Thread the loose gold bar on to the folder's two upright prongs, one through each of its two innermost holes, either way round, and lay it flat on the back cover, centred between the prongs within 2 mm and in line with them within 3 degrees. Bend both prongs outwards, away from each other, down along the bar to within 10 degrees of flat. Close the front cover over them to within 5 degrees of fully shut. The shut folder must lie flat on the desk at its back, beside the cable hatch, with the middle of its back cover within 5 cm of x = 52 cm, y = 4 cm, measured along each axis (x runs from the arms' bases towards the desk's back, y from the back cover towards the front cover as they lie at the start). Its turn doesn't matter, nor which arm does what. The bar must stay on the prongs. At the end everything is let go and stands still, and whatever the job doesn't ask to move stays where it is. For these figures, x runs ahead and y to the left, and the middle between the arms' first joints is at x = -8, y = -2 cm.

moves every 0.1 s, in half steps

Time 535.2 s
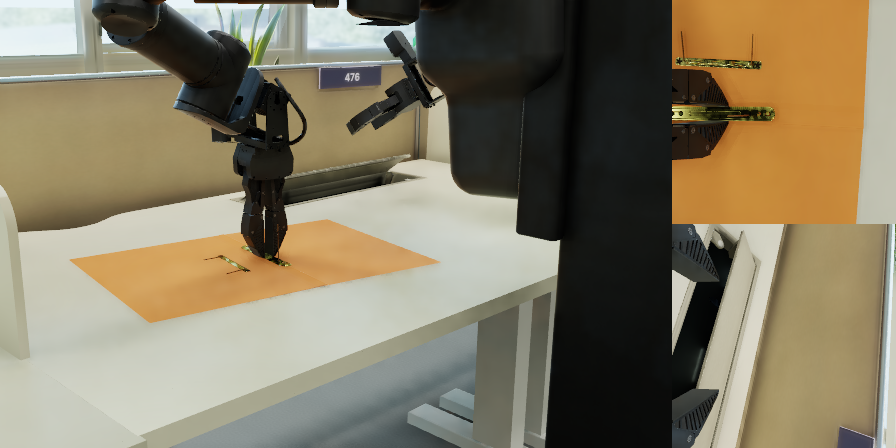C514 R507563700428558539548501588108e602548614 L469595573500600500580500560016e436491501

L441496522500478500490
L425494529502474500490e500506494
L449494518502484500490e500508492
L453498518500486500490
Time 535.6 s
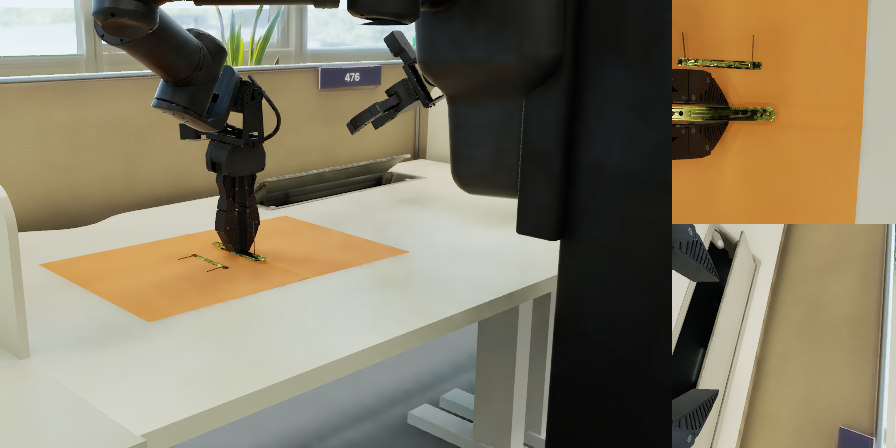C514 R507563700428558539548501588108e602548614 L457594578501600500570499571016e436491501

L445500526500484500490
L431498535500480502490
L457498522500488500490
L459498526500492500490
